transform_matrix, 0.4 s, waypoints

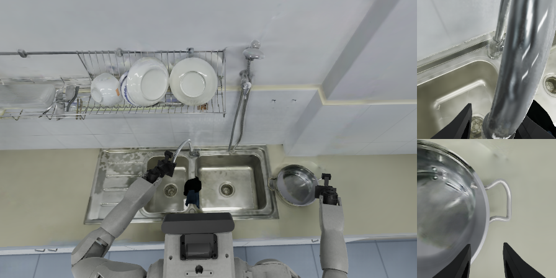R 434 -693 198, 48 -31 -82, -20 -95 24, 32. L 598 162 205, 63 -35 -69, -44 -90 6, 36. Camera 44 -11 1518, 48 -3 -88, -2 -100 2
right matrix: 0.852 -0.196 0.485 0.434 -0.045 -0.951 -0.305 -0.693 0.521 0.238 -0.820 0.198; gripper: 0.032
left matrix: 0.641 -0.435 0.632 0.598 -0.261 -0.898 -0.354 0.162 0.722 0.062 -0.689 0.205; gripper: 0.036

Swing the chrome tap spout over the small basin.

right matrix: 0.868 -0.213 0.449 0.448 -0.056 -0.939 -0.338 -0.733 0.494 0.268 -0.827 0.173
left matrix: 0.629 -0.428 0.649 0.604 -0.265 -0.903 -0.338 0.202 0.731 0.040 -0.682 0.235; gripper: 0.048
